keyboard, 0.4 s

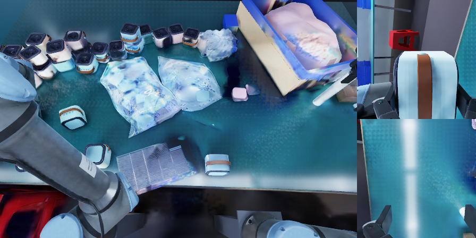R 485 433 287, 0 100 0, 3 0 100, 88. L -529 630 191, 16 44 -89, -15 90 42, 71. Camera 766, -1 89 45, 100 1 0

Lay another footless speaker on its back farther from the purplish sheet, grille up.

L> a19 f51 s10 i2 e4 l2 x26
